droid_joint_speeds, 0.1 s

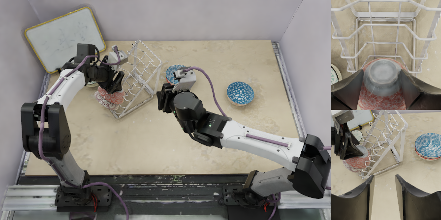R joints 58 78 57 6 35 25, 291 11 262, 90 37 -23, 31 -91 -26, 33. L joints -4 100 76 -31 29 37, 422 208 133, 46 -53 -71, -77 -63 -2, 59. Camera -165 15 963, 48 -1 -87, 0 -100 1

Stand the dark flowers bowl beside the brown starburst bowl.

[0.00, 0.00, 0.00, 0.00, 0.00, 0.00, 0.61, 0.04, -0.09, 0.06, -0.15, 0.01, 0.02, 0.30]
